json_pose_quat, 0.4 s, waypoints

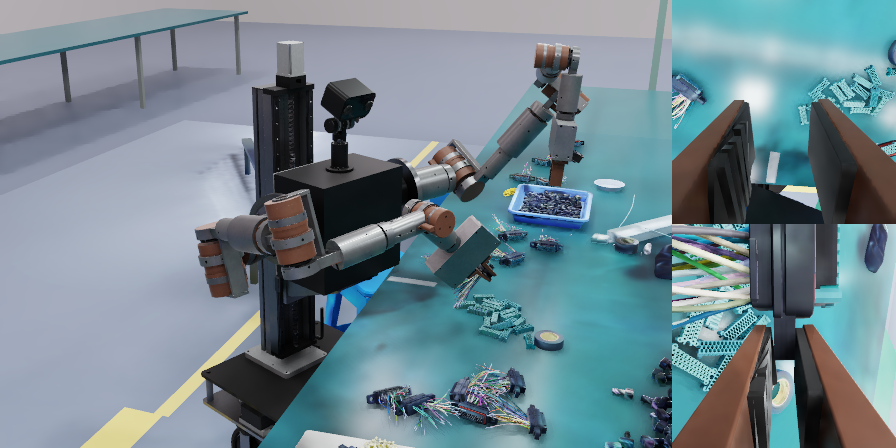R 526 8 145, 14 75 -65, 42 55 73, 8. L 521 280 304, -3 -6 -100, 56 -83 3, 23. Base. Camera 1444 -1397 861, -66 67 -34, 71 70 0
{"right": {"position": [0.526, 0.008, 0.145], "rotation": [0.026, -0.226, -0.879, -0.420], "gripper": 0.008}, "left": {"position": [0.521, 0.280, 0.304], "rotation": [0.024, 0.955, 0.293, -0.024], "gripper": 0.023}, "base": [0.000, 0.000, 0.000]}

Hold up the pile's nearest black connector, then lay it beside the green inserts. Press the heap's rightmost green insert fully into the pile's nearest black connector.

{"right": {"position": [0.564, 0.046, 0.159], "rotation": [0.014, -0.294, -0.865, -0.406], "gripper": 0.000}, "left": {"rotation": [0.025, 0.955, 0.293, -0.024]}, "base": [0.000, 0.000, -0.001]}
